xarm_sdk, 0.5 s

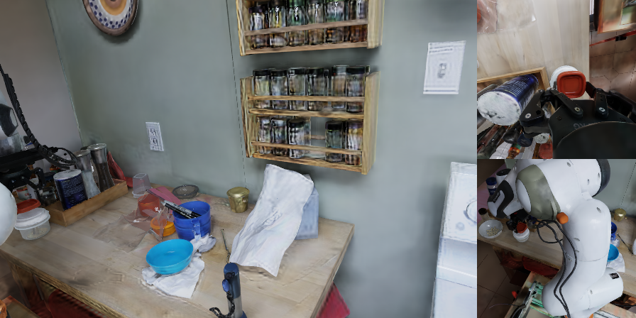R 303 441 108, 0 -2 -100, -99 16 -1, 71. Camera -84 -595 521, 78 52 -34, 53 -85 -9
arm.set_servo_cartesian([303.1, 440.7, 107.5, -179.7, -1.1, -99.2])
arm.set_gripper_position(683)

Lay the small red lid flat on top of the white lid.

arm.set_servo_cartesian([309.1, 449.4, 84.2, -180.0, -0.3, -99.4])
arm.set_gripper_position(501)
